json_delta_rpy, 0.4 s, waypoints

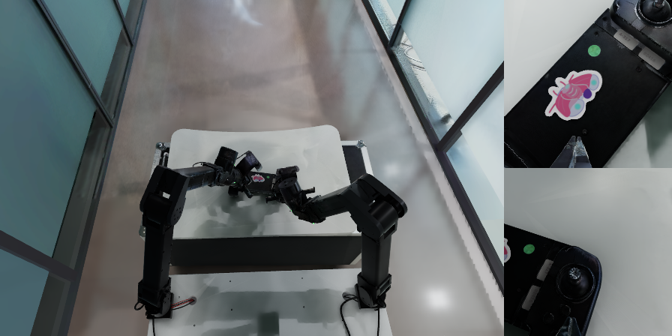R 381 -98 62, 75 12 -66, 16 -99 0, 0. L 420 31 51, 30 -53 -79, -87 -50 0, 0. Camera -158 35 1041, 54 -1 -84, -4 -100 -1

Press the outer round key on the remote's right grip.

{"right": {"position": {"x": 3.4, "y": 0.9, "z": -0.1}, "rotation": {"roll": 0.1, "pitch": -0.7, "yaw": 0.7}}, "left": {"position": {"x": 2.0, "y": 0.5, "z": -3.1}, "rotation": {"roll": -0.2, "pitch": -0.2, "yaw": 0.0}}}
